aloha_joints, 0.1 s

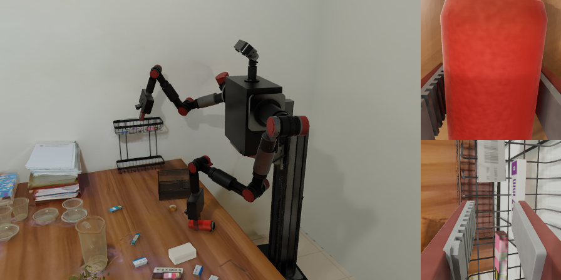R joints 153 -49 -90 -84 20 128 -25, 501 -607 345, 29 -24 -93, 7 -96 27, 22. L joints -93 -108 145 -85 6 104 -28, 329 102 19, -4 2 -100, -46 -89 1, 43. Torso joints 651. Base. Head -6 51. Camera 656 1542 978, -24 -91 -34, -97 26 0
[-1.622, -1.887, 2.524, -1.482, 0.113, 1.809, -0.482, 0.62, 2.664, -0.848, -1.576, -1.459, 0.358, 2.230, -0.431, 0.32, 0.651, 0.000, 0.000, 0.000, -0.104, 0.891]

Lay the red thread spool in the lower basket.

[-1.622, -1.887, 2.524, -1.482, 0.113, 1.809, -0.482, 0.00, 2.661, -0.941, -1.565, -1.541, 0.355, 2.249, -0.334, 0.33, 0.651, 0.000, 0.000, 0.000, -0.104, 0.888]
